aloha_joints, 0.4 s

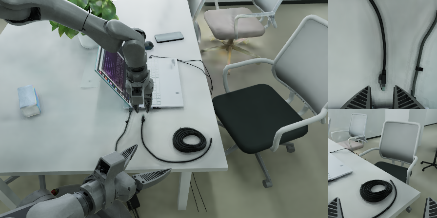R joints -129 4 8 -162 4 -17 5, 329 -267 199, 92 -2 -40, -2 -100 1, 119. L joints -45 1 122 -65 -17 8 -63, 548 -31 73, 8 5 -100, -62 78 -1, 32. Camera 23 -557 869, 53 42 -73, 62 -79 0
[-0.777, 0.026, 2.137, -1.137, -0.300, 0.145, -1.103, 0.27, -2.244, 0.072, 0.142, -2.831, 0.077, -0.299, 0.095, 0.99]

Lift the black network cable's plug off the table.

[-0.772, -0.005, 2.162, -1.101, -0.303, 0.112, -1.100, 0.26, -2.244, 0.072, 0.142, -2.831, 0.077, -0.299, 0.095, 0.99]
